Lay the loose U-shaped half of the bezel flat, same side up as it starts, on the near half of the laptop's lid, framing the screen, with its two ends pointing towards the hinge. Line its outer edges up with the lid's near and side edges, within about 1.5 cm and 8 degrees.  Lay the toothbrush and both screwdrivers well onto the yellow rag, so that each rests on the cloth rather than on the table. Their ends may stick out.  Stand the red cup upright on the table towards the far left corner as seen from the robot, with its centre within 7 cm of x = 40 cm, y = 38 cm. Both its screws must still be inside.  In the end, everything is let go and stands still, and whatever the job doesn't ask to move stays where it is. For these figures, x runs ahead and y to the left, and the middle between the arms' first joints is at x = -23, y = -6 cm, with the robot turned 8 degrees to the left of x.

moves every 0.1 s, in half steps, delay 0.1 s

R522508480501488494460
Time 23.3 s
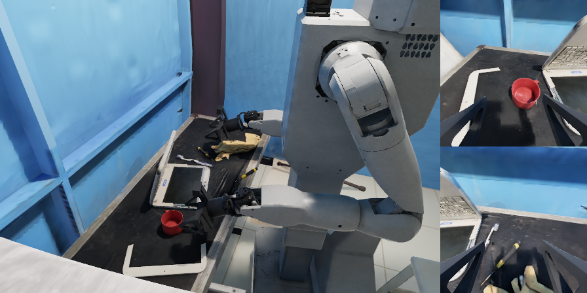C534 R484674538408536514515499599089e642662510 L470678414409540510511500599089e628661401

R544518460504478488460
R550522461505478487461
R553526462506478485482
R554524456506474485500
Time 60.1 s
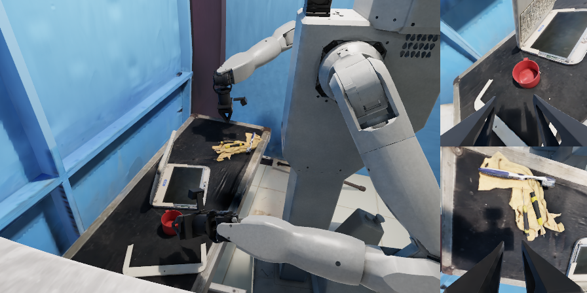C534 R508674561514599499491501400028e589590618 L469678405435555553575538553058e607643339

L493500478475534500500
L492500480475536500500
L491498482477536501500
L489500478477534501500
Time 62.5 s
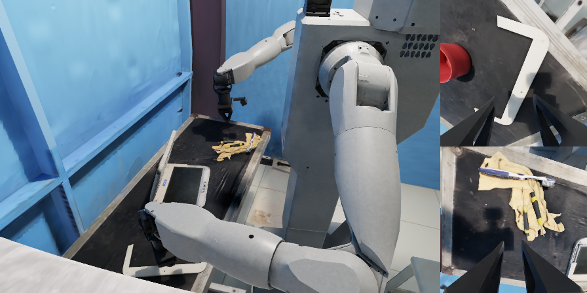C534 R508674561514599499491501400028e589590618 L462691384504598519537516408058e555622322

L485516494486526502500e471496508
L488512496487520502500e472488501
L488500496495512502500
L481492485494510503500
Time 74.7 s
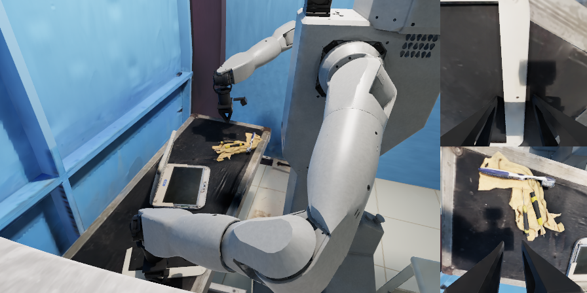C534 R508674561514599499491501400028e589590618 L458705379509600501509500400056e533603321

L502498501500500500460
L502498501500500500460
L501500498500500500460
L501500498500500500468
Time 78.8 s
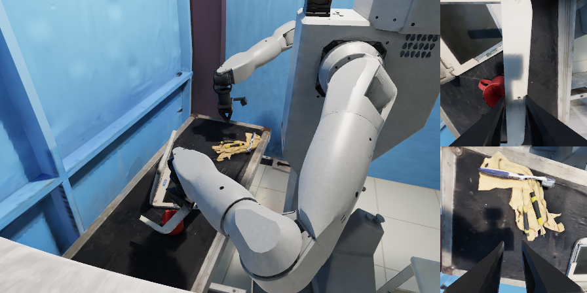C534 R508674561514599499491501400028e589590618 L473682427498599513586509450032e528610327

L523502573507472499490
L519502562507478499490e495544531
L529504569505482498490e493552539
L528508576504476497490
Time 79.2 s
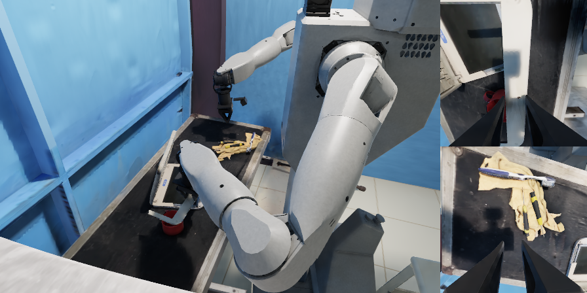C534 R508674561514599499491501400028e589590618 L475682437495599516593511465032e526616332

L523504568505482498490
L522502575505488498490
L519502575501484498490
L518502586501482498490
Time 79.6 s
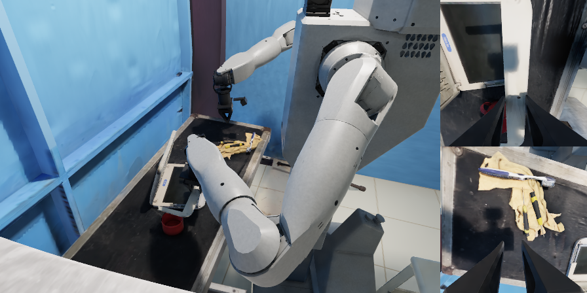C534 R508674561514599499491501400028e589590618 L478682448493598516597511478032e525625340

L525508574502484496490e594670619
L537528585502478492490e608682647
L541538598501474489490e619684675
L538540608501470489490e623676693
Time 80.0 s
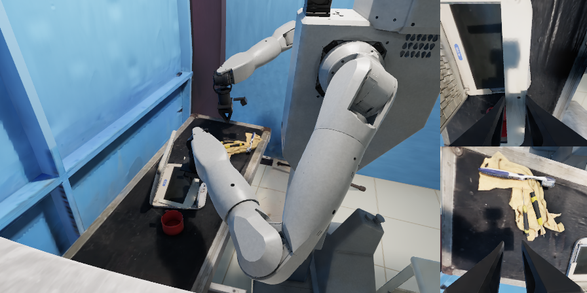C534 R508674561514599499491501400028e589590618 L478682455490598515597513481032e531639351

L535534597503472490490e606644673
L536542591502478488490e591616654
L533548578499482488490e576590630
L532548569499488488490e557564607
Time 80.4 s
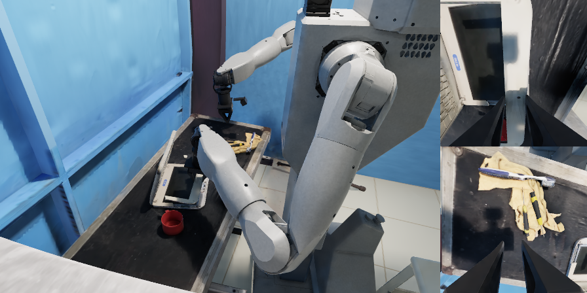C534 R508674561514599499491501400028e589590618 L480685465490599514599511490032e540655367

L527538557500494491490e540544579
L521524542503500495490
L509512525
L501508516501500498490
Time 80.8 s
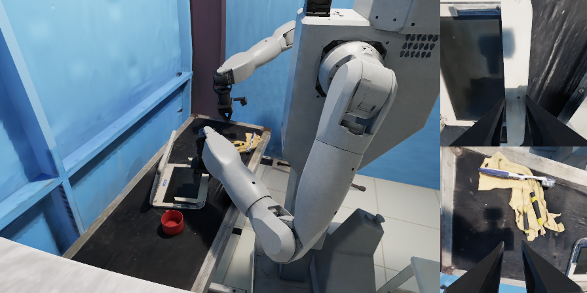C534 R508674561514599499491501400028e589590618 L484693473495599512600506494032e548663381

L501510516e516514533
L504508522e523518542
L506504528501502498490
L516508522
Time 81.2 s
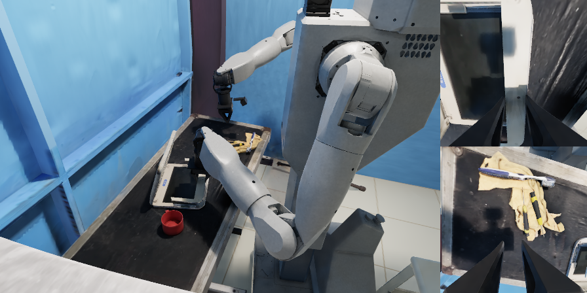C534 R508674561514599499491501400028e589590618 L482694474493599511600508495032e550664384

L508502511e511508517
L501496507e510506515
L502498510
L510500512
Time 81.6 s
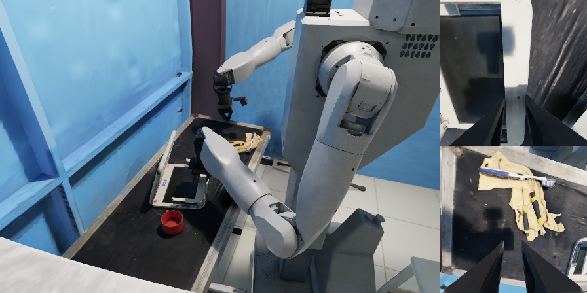C534 R508674561514599499491501400028e589590618 L482695475494599511600506494032e551665386

L508498511
L503498508
L502498505
hold
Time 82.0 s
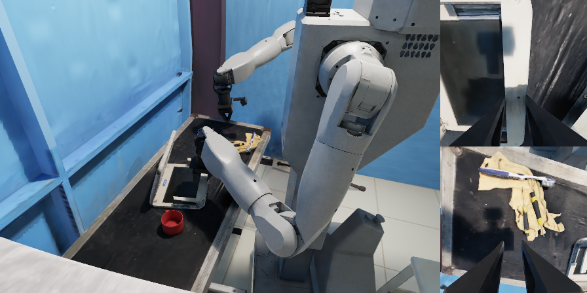C534 R508674561514599499491501400028e589590618 L483695476495599511600506493032e551665387

hold
hold
L503510499
L507518499499498497490
L509522500
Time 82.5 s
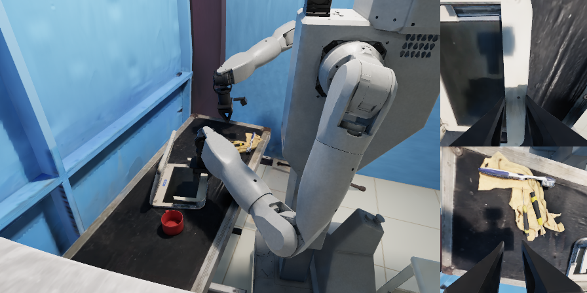C534 R508674561514599499491501400028e589590618 L483695476495599511600506493032e552666387

L507516499497500496490e520510517
L503512499e525512525
L504512502
L505512503
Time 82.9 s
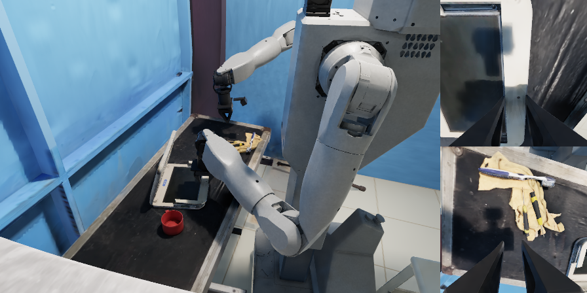C534 R508674561514599499491501400028e589590618 L484698476497599510600504494032e555667390

L502512501
L500512500e531512527
L500508500e528510528
L508508506
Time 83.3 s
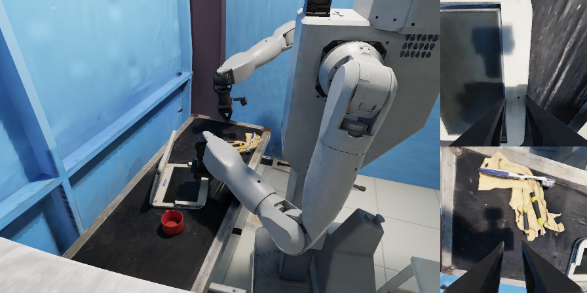C534 R508674561514599499491501400028e589590618 L484700475496599510600505494032e558668392

L512506506
hold
L496498498500500500514
L498498499500500500514
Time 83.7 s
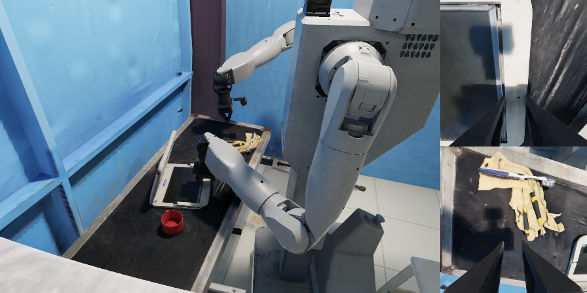C534 R508674561514599499491501400028e589590618 L486702476497599510600504493032e561669394

L498498499500500500513
hold
hold
hold
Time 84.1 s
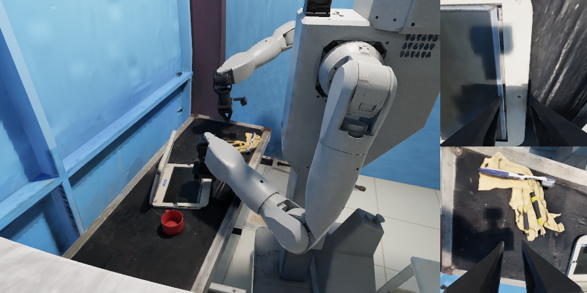C534 R508674561514599499491501400028e589590618 L486701476497599510600504493044e561669394

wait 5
L497500501500500509500
L493502501501500516500
L494502499502500514500e540510519
L499506497499500506500e542510528
L502508505
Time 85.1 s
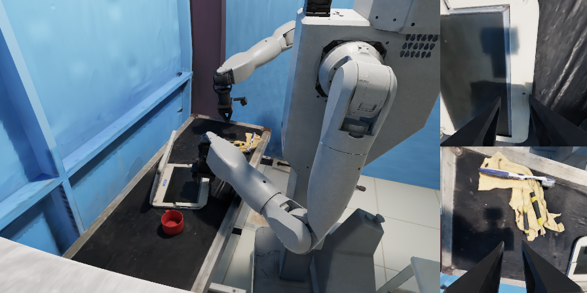C534 R508674561514599499491501400028e589590618 L482700475488599511599512494044e563670395

L500500500
L500500500
hold
hold
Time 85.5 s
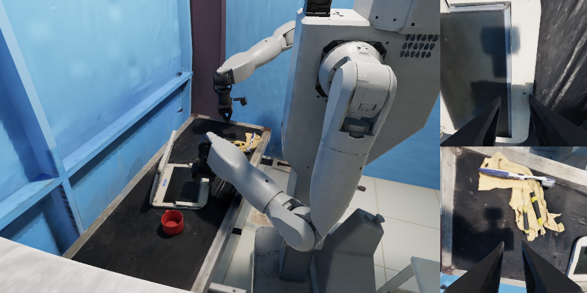C534 R508674561514599499491501400028e589590618 L482700475488599510599513494044e565670397

L503504499
L499470488505502498495
L496436478513504498495
L487436455514512494500
L475460431509518491500
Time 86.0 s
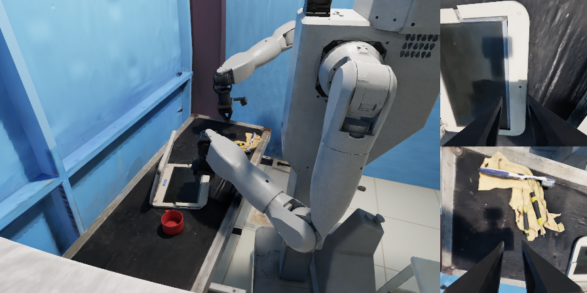C534 R508674561514599499491501400028e589590618 L483693474492598517599510491040e564670395

L477484423504518488500
L479488424505516491500
L476488420505518491500
L476490424505516491500e459464411
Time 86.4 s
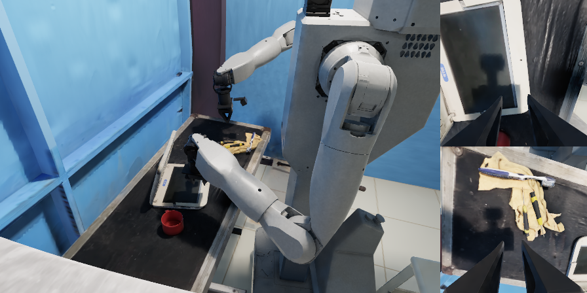C534 R508674561514599499491501400028e589590618 L480688462503597524598503479040e559667383

L478500421500512496500e462458404
L468498414496506503500
L470500410
L485502447e482464432
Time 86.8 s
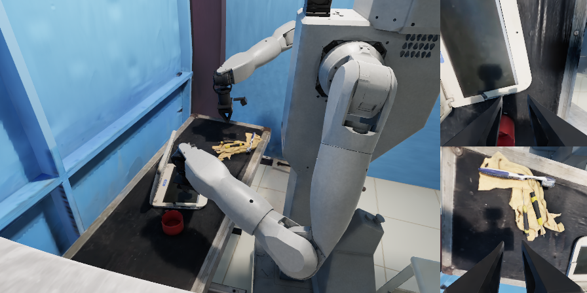C534 R508674561514599499491501400028e589590618 L475686447507596526596500472040e554660368

L492508451498504499500e477454423
L489508431496506498500
L467500413495502504500
L475500440e483454437
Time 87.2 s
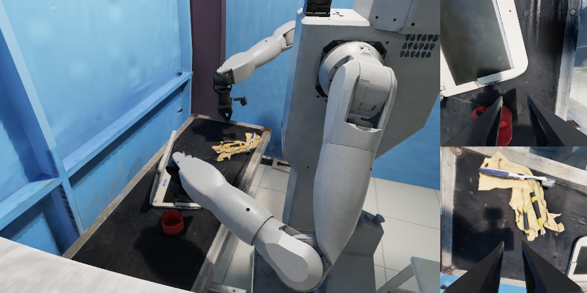C534 R508674561514599499491501400028e589590618 L473687437509596526595499469040e552654357

L495506461500504500500e481450436
L495506457
L475498449
L484500462496500503500e486464461
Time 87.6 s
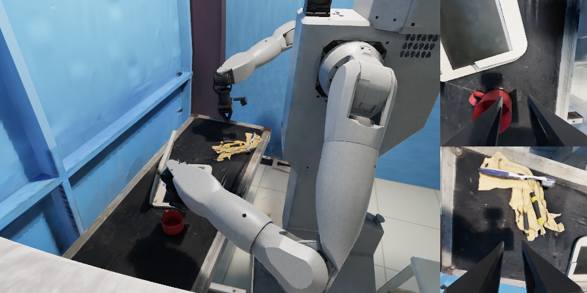C534 R508674561514599499491501400028e589590618 L472688429510596526594499467040e550647347

L493504474e485460460
L494500472
L482494470
L489496478499502502500
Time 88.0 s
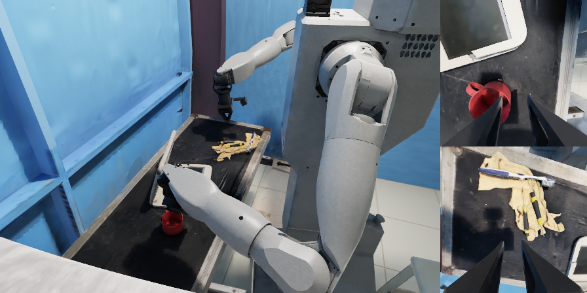C534 R508674561514599499491501400028e589590618 L471689424510596525594499467040e548642341

L494502481e489470474
L494504481e488466471
L489496478
L486494484
